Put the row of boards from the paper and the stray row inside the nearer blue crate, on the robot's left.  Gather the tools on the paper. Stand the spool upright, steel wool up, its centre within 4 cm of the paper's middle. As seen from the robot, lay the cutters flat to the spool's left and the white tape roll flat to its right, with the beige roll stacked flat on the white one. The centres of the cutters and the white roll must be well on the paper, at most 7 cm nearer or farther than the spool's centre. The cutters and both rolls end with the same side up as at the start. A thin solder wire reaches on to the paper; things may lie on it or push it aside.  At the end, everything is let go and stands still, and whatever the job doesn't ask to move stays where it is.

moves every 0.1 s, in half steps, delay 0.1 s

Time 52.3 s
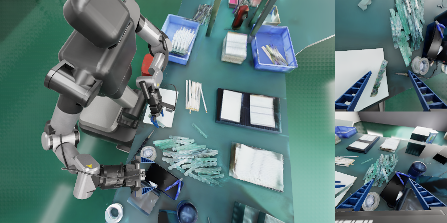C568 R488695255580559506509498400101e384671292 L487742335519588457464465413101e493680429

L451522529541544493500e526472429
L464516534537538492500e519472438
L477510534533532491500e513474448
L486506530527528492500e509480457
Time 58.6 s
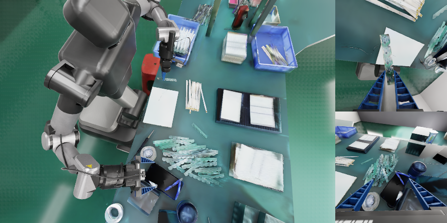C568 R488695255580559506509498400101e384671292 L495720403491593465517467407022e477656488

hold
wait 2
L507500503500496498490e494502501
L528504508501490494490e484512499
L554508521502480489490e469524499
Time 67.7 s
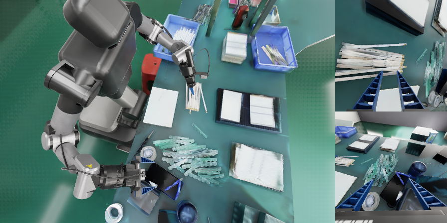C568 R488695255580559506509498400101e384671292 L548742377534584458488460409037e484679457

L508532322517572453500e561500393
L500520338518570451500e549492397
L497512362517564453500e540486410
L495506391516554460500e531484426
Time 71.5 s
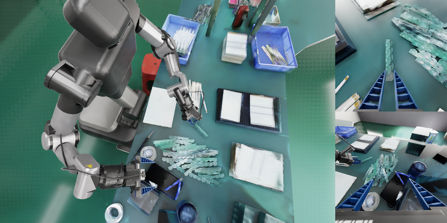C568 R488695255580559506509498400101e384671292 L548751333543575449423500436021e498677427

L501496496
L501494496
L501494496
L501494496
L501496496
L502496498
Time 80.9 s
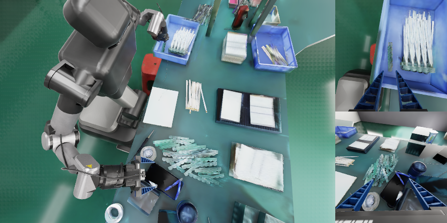C568 R488695255580559506509498400101e384671292 L492726491509588546599499483032e425661483

hold
hold
R502504498e503502497
R509512492500498502500e513504493
R519526486e528508486
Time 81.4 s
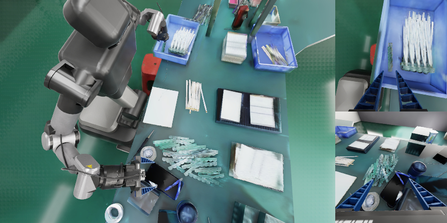C568 R488696254580560506509498400101e386672291 L492726491509588546598499483032e425660484

R530538479501494504500e540510479
R538550477501490506500e553510472
R546558476500490508500e563508468
R551566479500488510500e570506466
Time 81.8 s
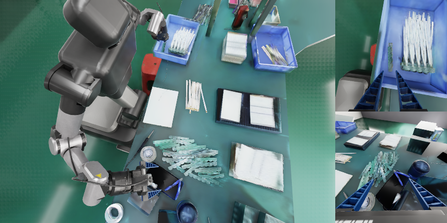C568 R495707249577563510515498401101e396673286 L492726491509588547598500483032e425660484

R552568483499484513500e578502465
R550570485497482515500e583496466
R549566489498482517500e583490468
R543562491496482517500e583484470
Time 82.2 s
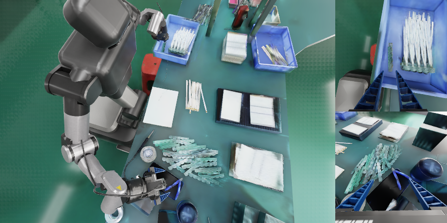C568 R504722246567572518527499404101e411673280 L492726491509588547598500483032e425660484

R535554490494480518500e582478472
R527546490494480520500e578474475
R520536489494482518500e573470478
R514528489495484515500e562470483
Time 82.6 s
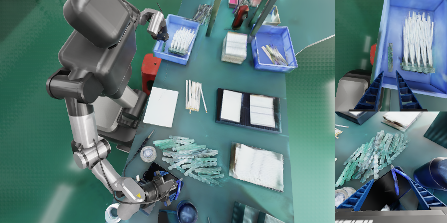C568 R509733244554581523541499409101e426668275 L492726491509588547598500483032e425660484

R504522489495486515500e552472487
R502512489494490511500e541476491
R502506491496492509500e529482494
R499504494497494507500e520486496
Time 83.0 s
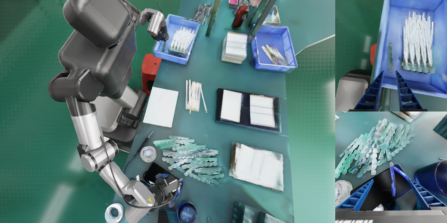C568 R509737242545586524548500412101e434664273 L492726491509588547598500483032e425660484

Re508494498
hold
hold
hold
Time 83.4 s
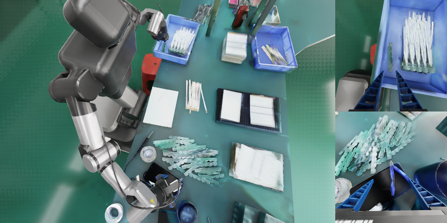C568 R509737241543587524549500413101e436663273 L492726491509588547598500483032e425660484

hold
R500502500500502500460
R500504498500502500460
R500508498500502500460
R500508500502504500463
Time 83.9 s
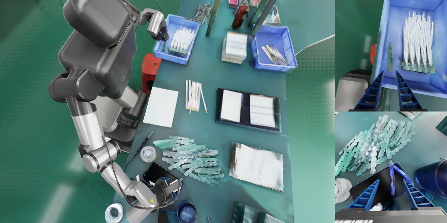C568 R509737241543587524548500412056e436663273 L492726491509588547598500483032e425660484

R502506502502504498476
R502506500500502498491
R500514500e495494495
R500518502e501492494
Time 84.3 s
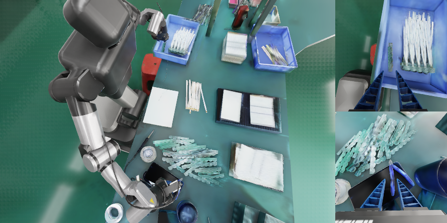C568 R510739241545586524547500412032e436663273 L492726491509588547598500483032e425660484

R493522497
R500520500
R504518501
R503516503
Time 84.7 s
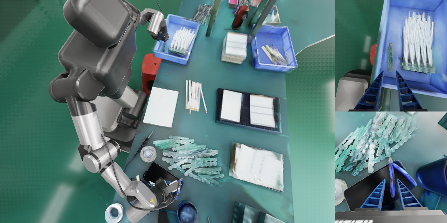C568 R509743241544587523547500412032e437662273 L492726491509588547598500483032e425660484

R502510502
R502508502
R502506502500502500468
R500504502500502502468
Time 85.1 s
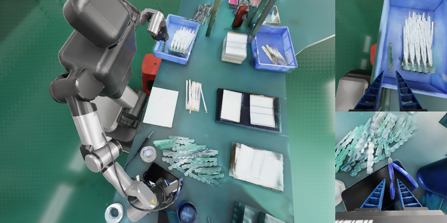C568 R509744241545586523547499412018e438662273 L492726491509588547598500483032e425660484

R497504503500500502483
R496504501500500500491
R496504501500500500491
R496504501500500502491
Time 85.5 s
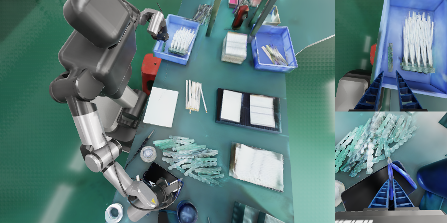C568 R509744241545586523547499412010e438662273 L492726491509588547598500483032e425660484

R496496501
R498486500
R498478500
R502472498
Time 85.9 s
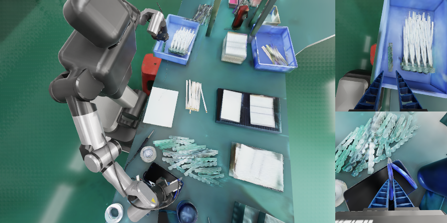C568 R509742241543587523547500412010e437662273 L492726491509588547598500483032e425660484

R502474498
R503472497
R504472499e481486486
R503472497e480484484
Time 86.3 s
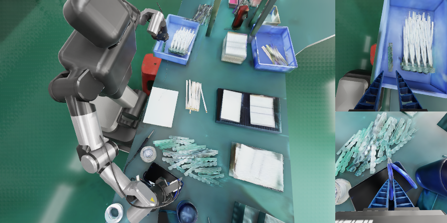C568 R509737242544586524546501411010e434662271 L492726491509588547598500483032e425660484

R497486495
R502492498
R504496501
R504494501
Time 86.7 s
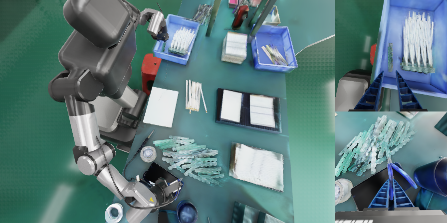C568 R509736241543587523547500412010e433660270 L492726491509588547598500483032e425660484

R504494499
R504496499
R502496500
R502496500
hold
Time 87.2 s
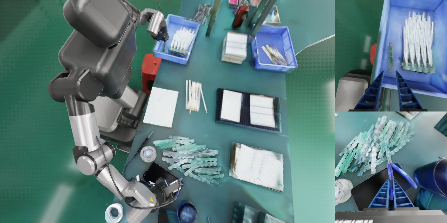C568 R509736241544587523547500412010e433660270 L492726491509588547598500483032e425660484

hold
hold
R506502509e500502502
R519510533502492500491e508506507
R536520570502482502491e521512514
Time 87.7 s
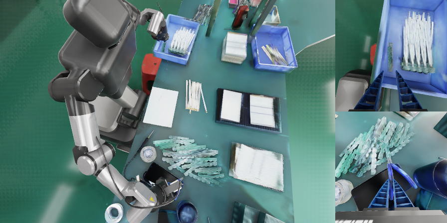C568 R510736243543587524549500413010e434661271 L492726491509588547598500483032e425660484

R554526607502476502491e531518522
R567528641502468500491e539522528
R570530671502460502491e550520534
R568528700502454502491e558520541
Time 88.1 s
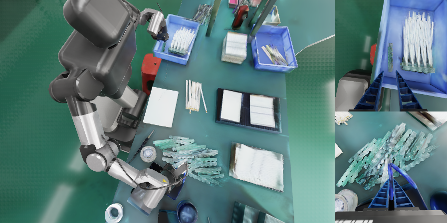C568 R522742271536587535566503425010e441664276 L492726491509588546598500483032e425660484

R560520722502448500491e559518547
R542514739502444498491e560516550
R520508743501444496491e559512553
R495504743501442496491e557508557
